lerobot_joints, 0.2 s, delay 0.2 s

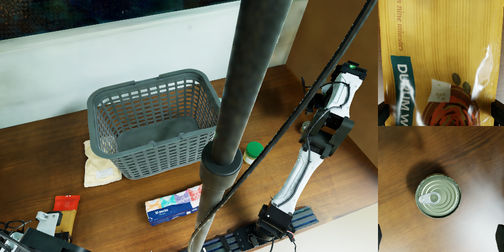R joints -51 138 141 -82 -1 -22, 318 -647 137, 13 -14 -98, -48 -87 6, 104. L joints 55 85 37 -35 17 66, 180 415 17, 32 -8 -94, -20 -98 1, 72. Camera -110 53 886, 57 -18 -80, -31 -95 0
{"right_j1.pos": -50.8, "right_j2.pos": 138.1, "right_j3.pos": 140.5, "right_j4.pos": -82.2, "right_j5.pos": -0.9, "right_j6.pos": -22.0, "right_grip.pos": 99, "left_j1.pos": 54.8, "left_j2.pos": 84.7, "left_j3.pos": 37.4, "left_j4.pos": -35.3, "left_j5.pos": 17.4, "left_j6.pos": 65.5, "left_grip.pos": 69}

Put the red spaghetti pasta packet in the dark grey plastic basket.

{"right_j1.pos": -50.8, "right_j2.pos": 138.1, "right_j3.pos": 140.5, "right_j4.pos": -82.2, "right_j5.pos": -0.9, "right_j6.pos": -22.0, "right_grip.pos": 100, "left_j1.pos": 53.2, "left_j2.pos": 75.1, "left_j3.pos": 50.0, "left_j4.pos": -54.1, "left_j5.pos": 19.7, "left_j6.pos": 65.0, "left_grip.pos": 59}
